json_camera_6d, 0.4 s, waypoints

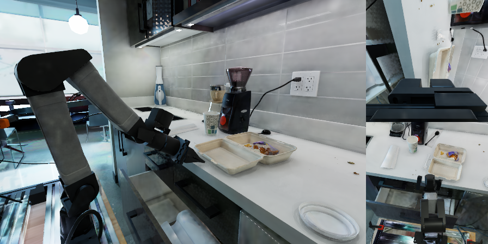R 62 130 617, 77 40 49, 45 -89 3, 0. Camera 287, -1 -97 -23
{"arm": {"position": [0.062, 0.130, 0.617], "rotation": [-0.449, -0.196, 0.872, 0.446, -0.895, 0.028], "gripper": 0.000}}

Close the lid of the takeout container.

{"arm": {"position": [0.066, 0.132, 0.618], "rotation": [-0.451, -0.191, 0.872, 0.454, -0.890, 0.040], "gripper": 0.000}}
